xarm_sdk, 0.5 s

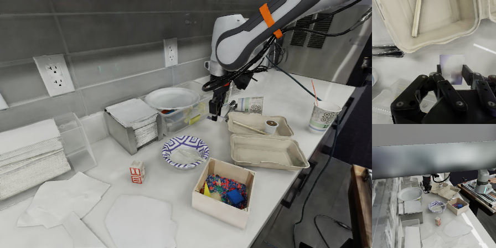R 623 -97 63, 0 1 -100, -10 100 1, 44. Camera 388 501 432, 45 -71 -54, -84 -54 0
arm.set_servo_cartesian([622.8, -96.6, 63.0, 179.5, 0.0, -174.5])
arm.set_gripper_position(423)

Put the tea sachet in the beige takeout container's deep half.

arm.set_servo_cartesian([532.2, -130.9, 83.0, 180.1, -0.3, -161.6])
arm.set_gripper_position(36)
